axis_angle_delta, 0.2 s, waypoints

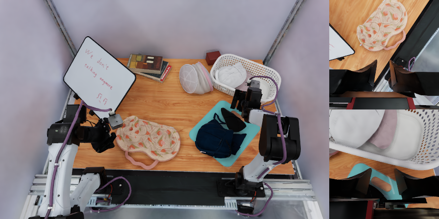R 414 -371 44, 78 -18 -60, -22 -97 1, 76. L 136 240 190, 32 -55 -77, -86 -51 1, 37. Camera -172 12 955, 51 2 -86, 2 -100 -1

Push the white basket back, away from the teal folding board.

right position: 1.5 -0.8 0.1; rotation: 0.07 -0.23 0.97 0.3; gripper: 7.7
left position: 0.0 0.0 0.0; rotation: 0.11 0.83 0.55 0.2; gripper: 3.8
